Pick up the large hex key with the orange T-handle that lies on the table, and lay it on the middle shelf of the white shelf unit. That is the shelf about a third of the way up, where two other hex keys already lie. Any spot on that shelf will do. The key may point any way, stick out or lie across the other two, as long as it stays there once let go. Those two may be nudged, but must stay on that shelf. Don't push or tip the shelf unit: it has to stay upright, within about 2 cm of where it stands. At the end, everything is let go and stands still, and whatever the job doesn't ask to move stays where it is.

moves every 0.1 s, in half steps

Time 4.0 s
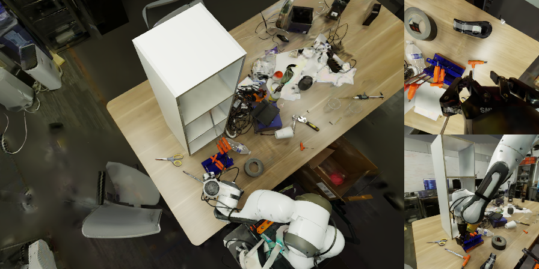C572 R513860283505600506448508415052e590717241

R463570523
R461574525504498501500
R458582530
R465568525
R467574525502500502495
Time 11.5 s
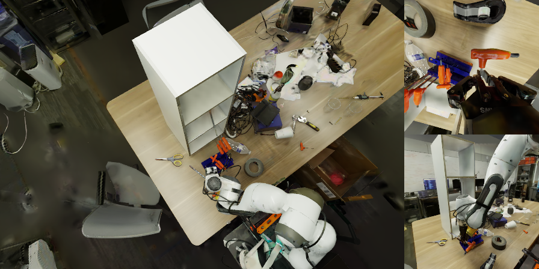C572 R515865294500599512437510423010e588720245

R577336500516524526490
R556368498515518520490
R552364509515516522490
R545362518515516524490
R540352539518518528490
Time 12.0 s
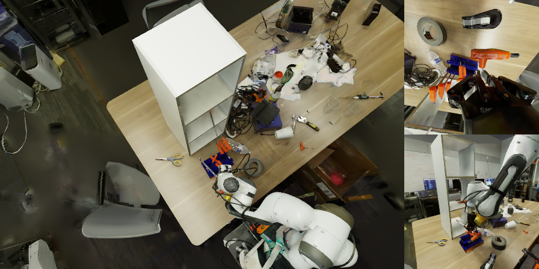C572 R525845297492598520427508432010e603710231

R540342555520516530490
R534340570522516529490
R527342579522514529490
R514350587520512530490
R505356594520510528490
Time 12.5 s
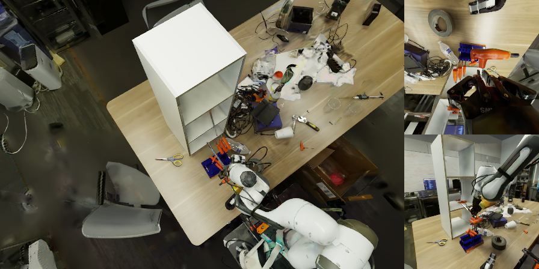C572 R531822312481593531419503442010e614706219

R496360602519506524490
R488362607521502519490
R486392579516498514490
R486424546512496511490
R486452518507496507490
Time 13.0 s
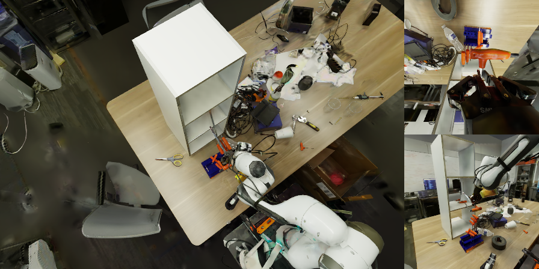C572 R532806326475589539417501444010e617706218

R487466506505496505490
R486468504503496506490
R486468504503496506490
R488470504505498505490
R490476501
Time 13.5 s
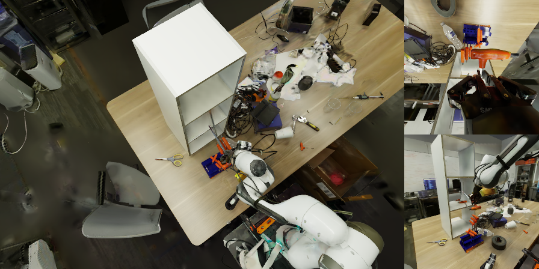C572 R530804327473588539418500443010e617706218

R496484499
R500492498
R504498499
R506502501
R506504499
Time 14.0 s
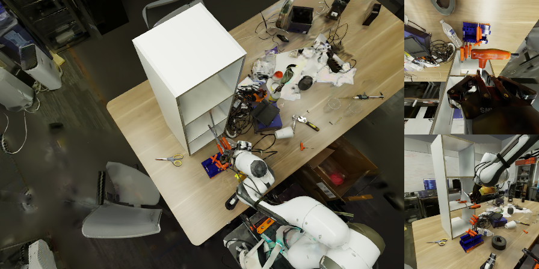C572 R530802327472587540418500443010e617706217

R504506497
R502504498
R500504498
hold
hold
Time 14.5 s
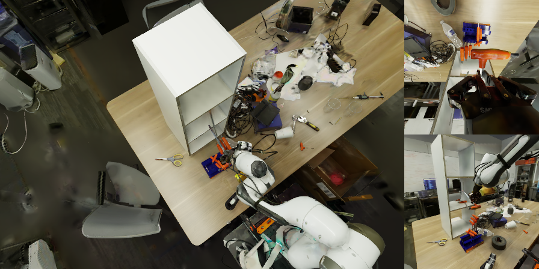C572 R530802327472587540418500443010e617706218

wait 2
R483504524
R466510549504500503490
R451514569506500503490
R439522587507500505490
R433526598509500505490
R431528600509502505490
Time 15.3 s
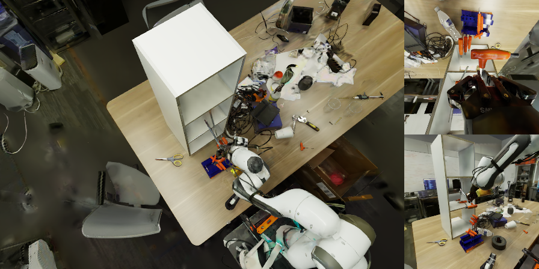C572 R523803336469584544418500443010e612707225

R429528602509502505490
R427528603509502505490
R429526600509502505490
R429526602509502505490
R431526604511502505490
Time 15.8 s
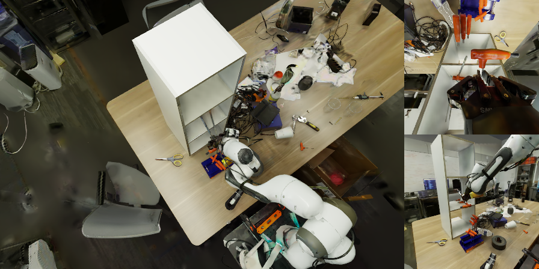C572 R513806351465580549418499443010e603712239

R433524604511500505490
R431524602508500503490
R427524601506500503490
R427522599506500501490
R427526601
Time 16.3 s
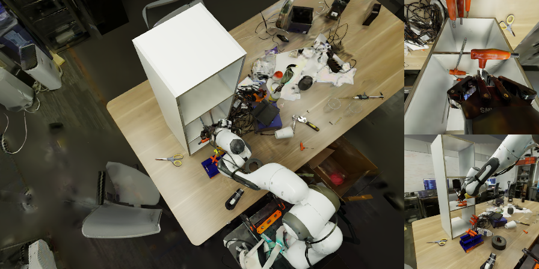C572 R503807366462576553417498444010e595720251

R429532600
R439534585
R449550569
R459560554
R467566541499498494490
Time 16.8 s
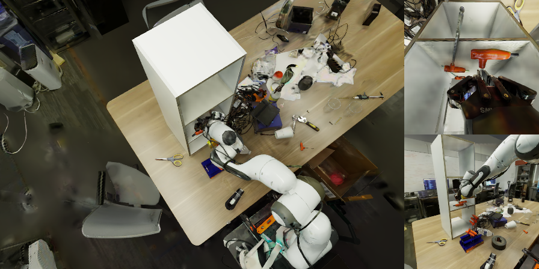C572 R495811378462575554417498444010e589728260

R475554528499498494490
R479550523499498494490
R482546519501498494490
R484550514499498494490
R485556512499498492490
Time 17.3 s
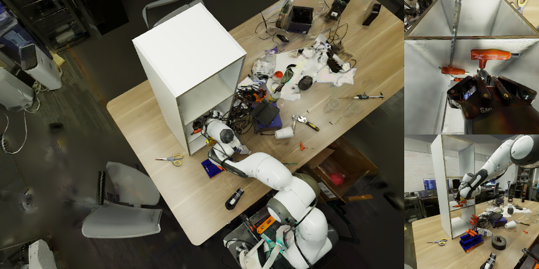C572 R493815381462575554417497445010e587732263

R487554510499498492490
R489558510499498492490
R489562508499498492490
R489566508499498492490
R491566507499498492490
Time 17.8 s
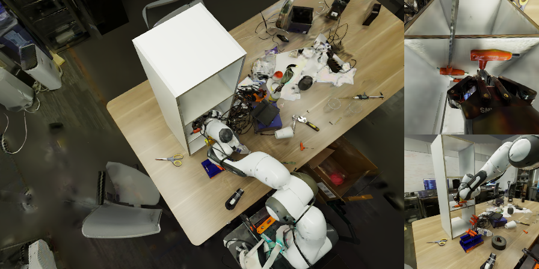C572 R492816382461575554417497444011e586734264

R493562505499498492490
R494560503499498492490
R496556503499498492490
R496554501499498492490
R496552501499498492490
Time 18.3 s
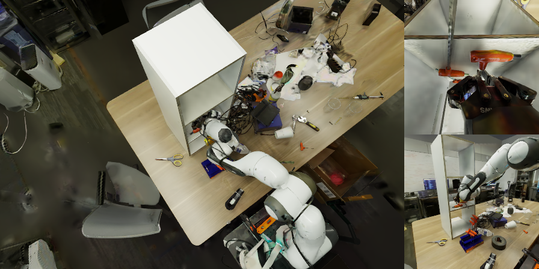C572 R492818383461574554417498444011e585736265

R498548498499498492490
R500540498499498492490
R500524498
R500510500
hold
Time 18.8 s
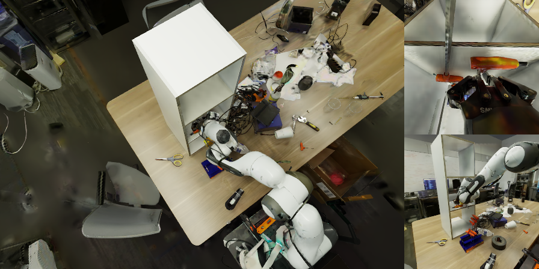C572 R491824383463575554418500443011e583738266

hold
hold
R502502500498502500530
R502502500498502500530
R502502500498502500528
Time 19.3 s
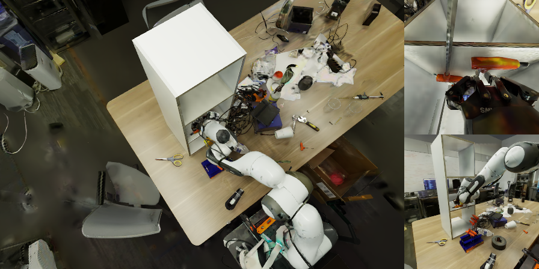C572 R492824383464576554418501443023e583738266

R500500498498500500520
R497500496498500500512
R496498497
R496498497
R496498497
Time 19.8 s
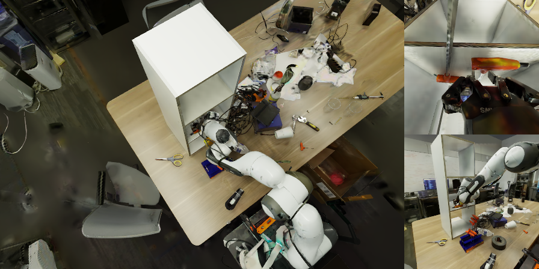C572 R492824383464576554417501444040e583738266

R498498498
hold
hold
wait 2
R512474486
R524452470
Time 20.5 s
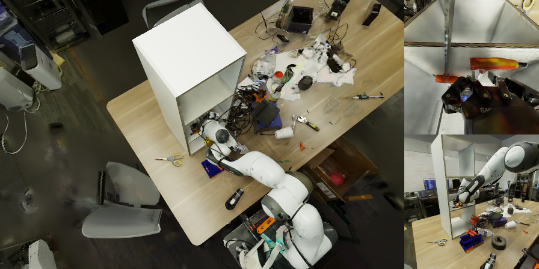C572 R491824383464576553418500443040e584737266

R537426449
R553402428
R565390413
R573388401
R581392394
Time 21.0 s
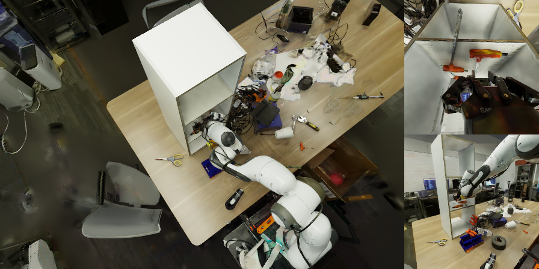C572 R496808374463575554418500443040e590726257

R582398392
R569428414
R552458438
R537482461
R525496476
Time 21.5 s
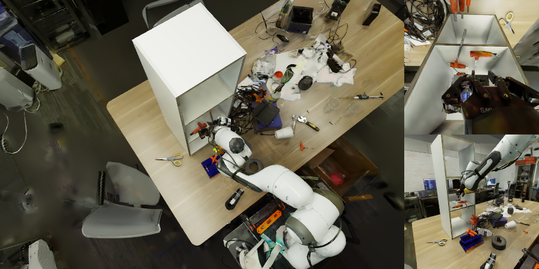C572 R503797364464576554418501443040e598717247

R518498483
R515494488
R513490490
R509488491
R505490495
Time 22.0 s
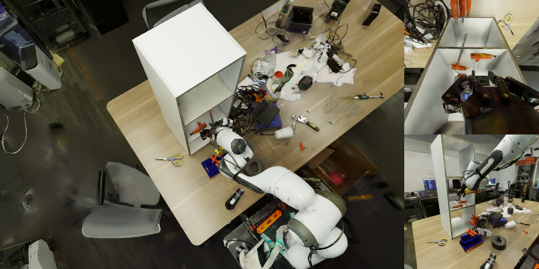C572 R505798362464577553417500444040e599715245

R502494498
hold
R496502503
R497502504
R497502504
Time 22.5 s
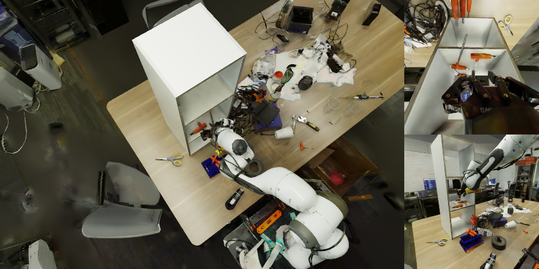C572 R506797362464576553417500444040e600715244

R497502504
R497502504
R497502504
R497502504
R497502504
R497502504
R497502504
R497500504
R497498504
R497498504
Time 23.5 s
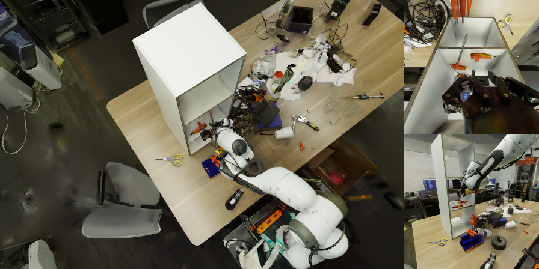C572 R506797362463576553418500443040e599715245

R496498503
hold
hold
hold
hold
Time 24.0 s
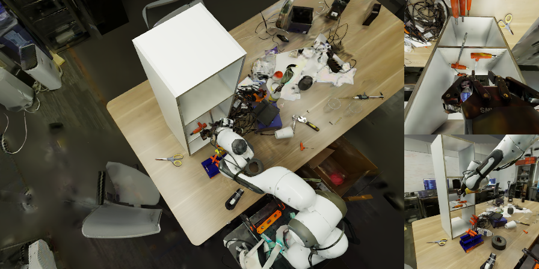C572 R505797363463576554418500443040e599715245

done
